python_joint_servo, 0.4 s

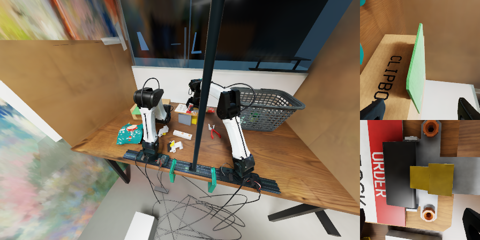R joints 37 132 131 -71 2 46, 414 56 166, 26 14 -95, -12 -98 -18, 96. L joints -2 102 28 48 -73 -116, 315 406 135, 30 95 -12, 4 12 99, 70. Camera -296 9 621, 76 17 -63, 22 -98 0
right.servo_j([0.643, 2.299, 2.285, -1.248, 0.035, 0.805])
right.gripper.move(0.096)
left.servo_j([-0.033, 1.777, 0.481, 0.832, -1.266, -2.029])
left.gripper.move(0.070)

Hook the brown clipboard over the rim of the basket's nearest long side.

right.servo_j([0.644, 2.312, 2.273, -1.241, 0.043, 0.805])
left.servo_j([-0.033, 1.777, 0.481, 0.832, -1.263, -2.029])
